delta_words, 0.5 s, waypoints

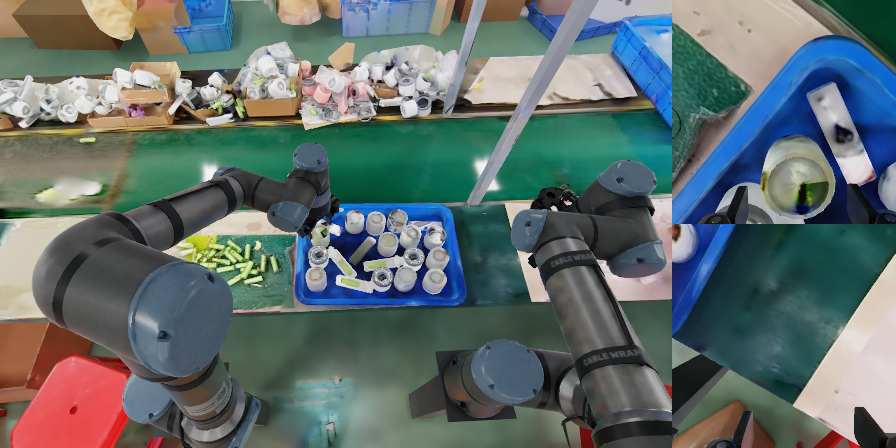R 493 802 380, 0 100 0, 84 0 55, 71. L -68 891 516, 0 100 0, 76 0 65, 70. Camera 975, -2 86 51, 100 2 0

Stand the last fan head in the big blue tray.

R right 0 open 1 L left 54 up 1 away 166 cw 13 open 1
